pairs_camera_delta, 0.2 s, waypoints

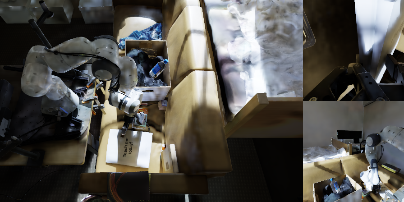R -195 230 1348, -32 87 39, -13 36 -92, 41. Camera 1063, 0 -46 -89

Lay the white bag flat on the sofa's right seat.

position x=-1 y=+3 z=+14 rotation rx=+1.1 ry=+0.8 rz=+0.8 grip=-1
